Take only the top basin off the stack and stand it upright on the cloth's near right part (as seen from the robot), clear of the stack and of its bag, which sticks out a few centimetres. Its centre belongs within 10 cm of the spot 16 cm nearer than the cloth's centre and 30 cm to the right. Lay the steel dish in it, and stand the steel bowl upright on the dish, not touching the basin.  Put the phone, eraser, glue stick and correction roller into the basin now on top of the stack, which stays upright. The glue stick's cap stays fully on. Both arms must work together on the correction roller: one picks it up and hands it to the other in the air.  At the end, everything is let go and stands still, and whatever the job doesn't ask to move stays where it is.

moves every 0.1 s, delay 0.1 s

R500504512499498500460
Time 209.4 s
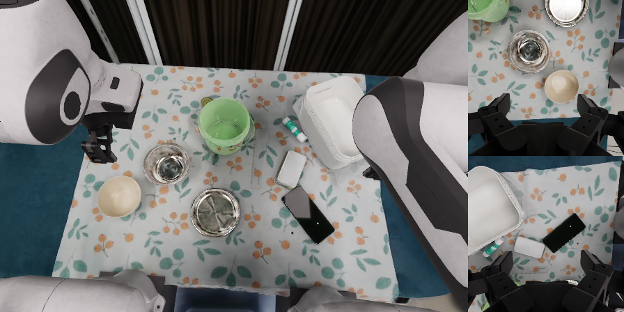C568 R570639307500600498491498400085e559553192 L442642315499600495492495400085e435553201

R500508525499495500460
R500512538498493500460
R500516546497491500461
R500518549496490499470
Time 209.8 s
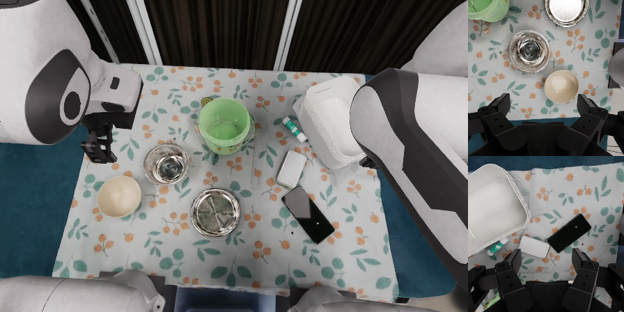C568 R570640313500600498494498400060e559551198 L442642315499600495492495400085e435553201

R500519551495490499479
R501519552495489499487
R501518552495489499500
R502517553496489499500
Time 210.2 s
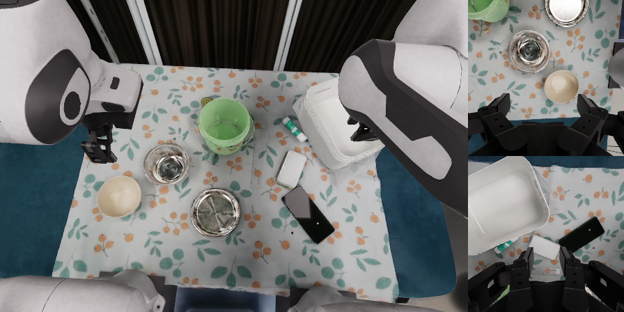C568 R570645327500600496502496400034e561546215 L442642315499600495492495400085e435553201

R502517553496489499500
R503517553496489499500
R503518553496490498500
R503518553496490498500
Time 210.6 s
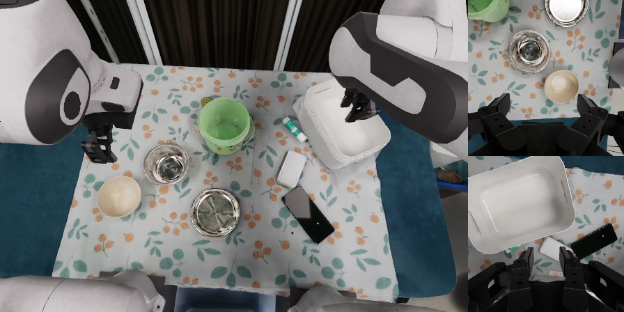C568 R570649341501600493512493401034e562546232 L442642315499600495492495400085e435553201

R502518553496489498500
R502518553496489499500
R502518553496489499500
R502518552496489499500
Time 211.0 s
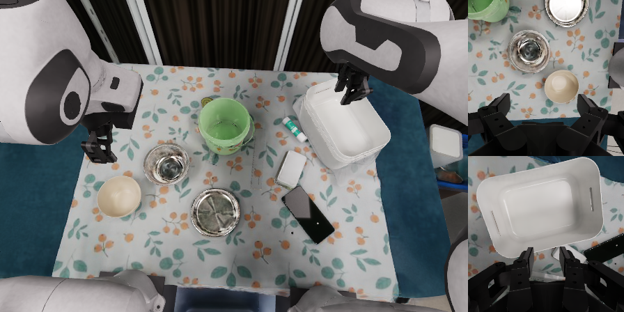C568 R570654355502600491520491402034e563549248 L442642315499600495492495400085e435553201

R502518550495489498500
R502516546495490498500
R502514540495491498500
R501512534495492499500
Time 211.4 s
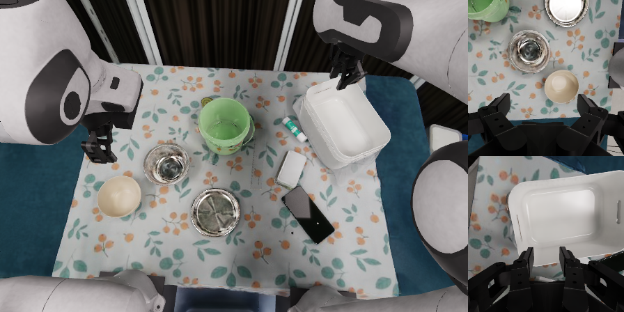C568 R571659369504599490529489405034e563554262 L442642315499600495492495400085e435553201

R501508525496494499500
R501506520496495499500
R501505516497495499500
R501504514497495499500
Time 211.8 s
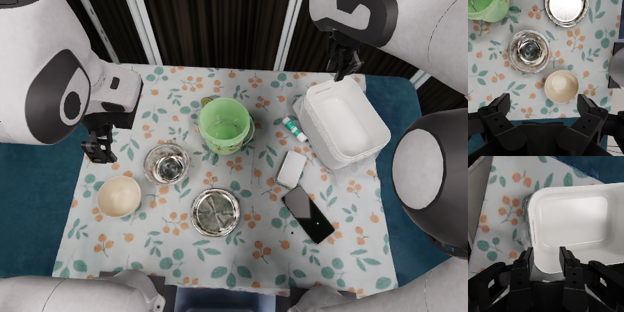C568 R571661377504599488533488406034e564559271 L442642315499600495492495400085e435553201

R501504512497496499500
R501504511497496499500
R501505510497496499500
R501505510497496498500
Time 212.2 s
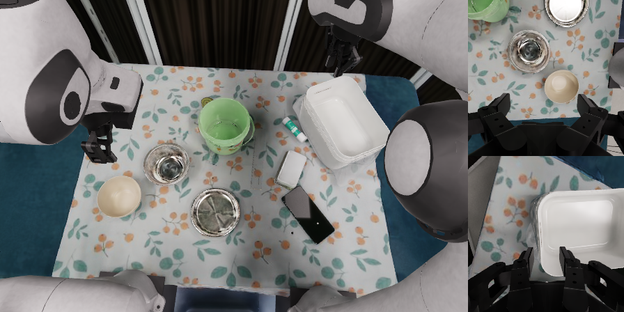C568 R571662380504599488535487407034e564561274 L442642315499600495492495400085e435553201

R501504508497496498500
R500503505497497499500
R500502502497497499500
R500502500498497499500
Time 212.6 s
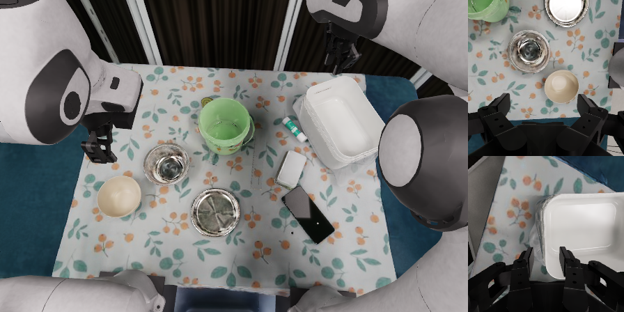C568 R571663383505599487536486408034e564563276 L442642315499600495492495400085e435553201

R501501499498498499500
R501501499498498499500
hold
hold
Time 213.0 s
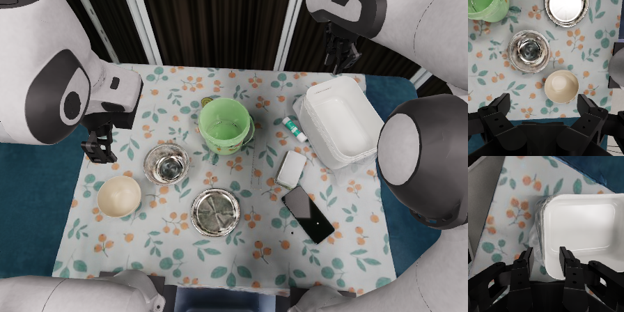C568 R571663383506599486537485408034e564563277 L442642315499600495492495400085e435553201

hold
hold
hold
hold
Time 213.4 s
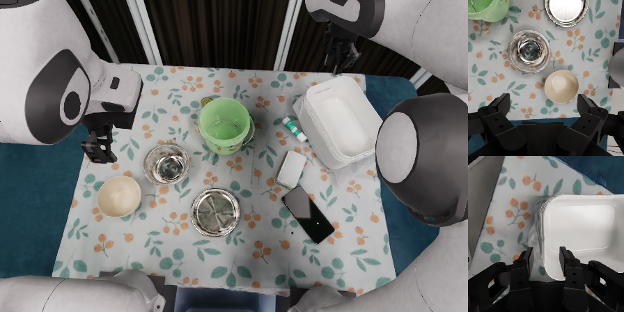C568 R571664383506599485538484409034e564564278 L442642315499600495492495400085e435553201

hold
R500512498
R500525497499499500500
R501534496
R501538496
R501533496
R501525495
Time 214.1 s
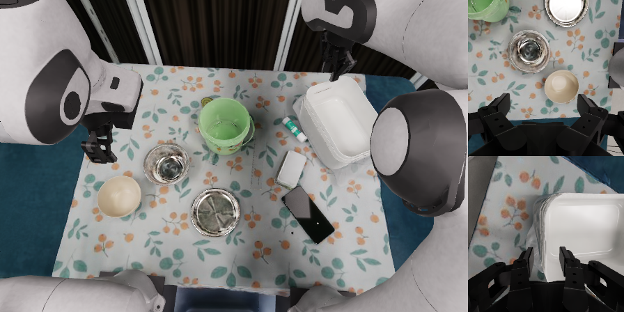C568 R571672382506598483539482410034e564566280 L442642315499600495492495400085e435553201

R501516496
R502510496
R502506497
R502505497
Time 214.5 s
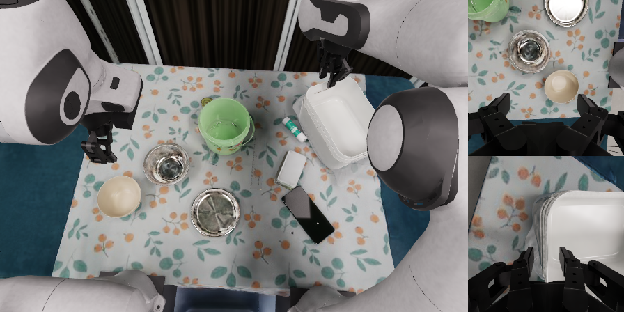C568 R571677382506598482539481410034e564568282 L442642315499600495492495400085e435553201

R502504497
R502504497
R502504497
R502504497
R502503496
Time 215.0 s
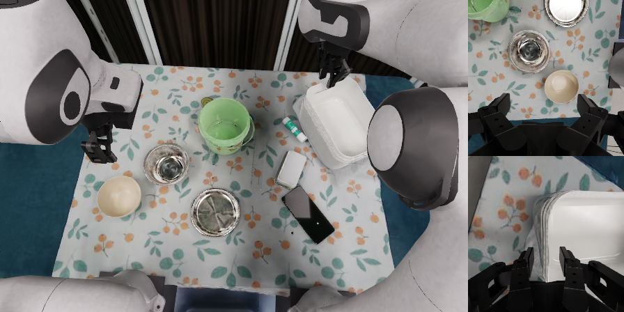C568 R571678382506598483539482410034e564568282 L442642315499600495492495400085e435553201

R501500496
R500498496501500500466
R500496497501500500466
R499496498500500500470
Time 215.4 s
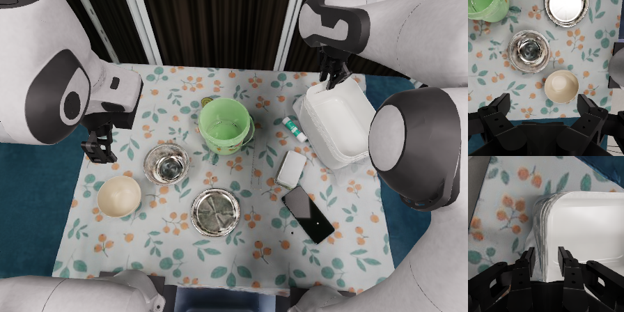C568 R572679381506599485539483409026e564567281 L442642315499600495492495400085e435553201

R499497499500500500478
R499499500500500500487
hold
R499494500
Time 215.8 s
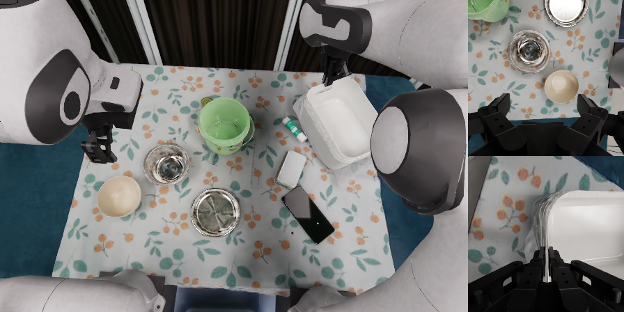C568 R572678381506599485539484409004e564566280 L442642315499600495492495400085e435553201

R499486500
R499473500
R499461500
R499446499
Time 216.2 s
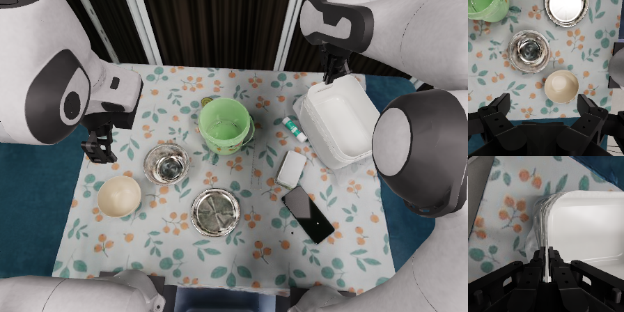C568 R572675381506599486539485409004e564565279 L442642315499600495492495400085e435553201

R499436500
R499435502
R499439503
R499459503
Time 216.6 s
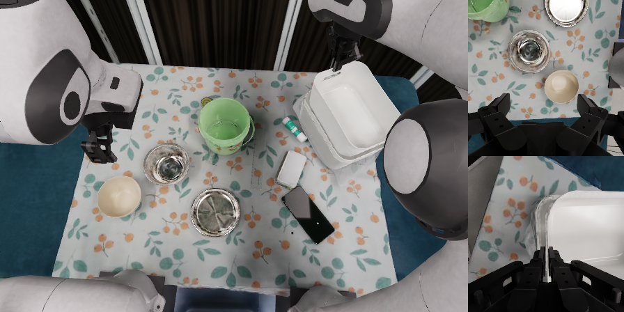C568 R572658380507599486539485409004e564561274 L442642315499600495492495400085e435553201

R499478503
R498493503
R498500503
R498500504
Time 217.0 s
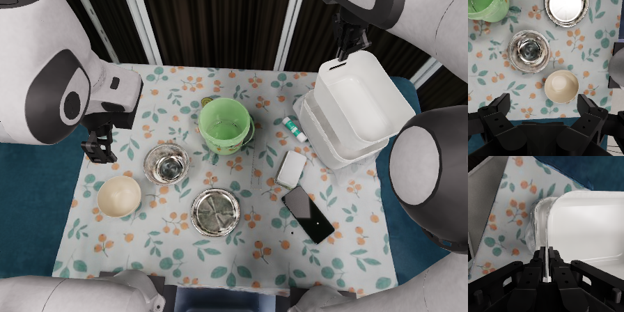C568 R572650380507599487538485409004e564559271 L442642315499600495492495400085e435553201

R498500505
R499499506
R499500505
R499500503
